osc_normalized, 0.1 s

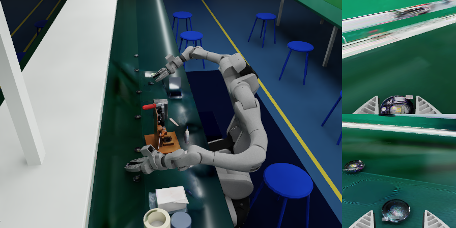R 409 -649 40, 83 23 -51, 26 -97 -1, 54. L 603 293 36, 72 -48 -50, -55 -84 0, 40. Camera 513 1510 1184, -8 -82 -56, -99 10 0

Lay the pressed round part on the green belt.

[0.000, 0.000, 0.000, 0.000, 0.000, 0.000, 0.08, 0.001, 0.004, -0.023, 0.000, 0.000, 0.000, 0.42]
